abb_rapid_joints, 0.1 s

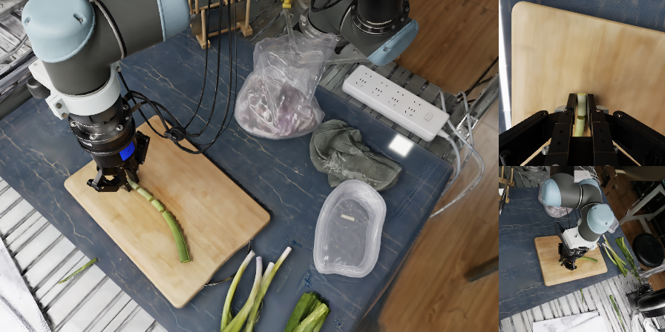R joints -16 -69 90 -110 -90 71, 619 -66 34, 0 0 -100, -100 -7 0, 17. Camera 793 317 754, -41 -27 -87, -60 80 4
MoveAbsJ [-15.8,-69.3,90.5,-110.3,-89.8,71.4], vmax, fine, tool0;
g_MoveTo 17.3;

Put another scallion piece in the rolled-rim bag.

MoveAbsJ [-15.7,-69.4,90.7,-110.5,-89.8,71.6], vmax, fine, tool0;
g_MoveTo 9.7;
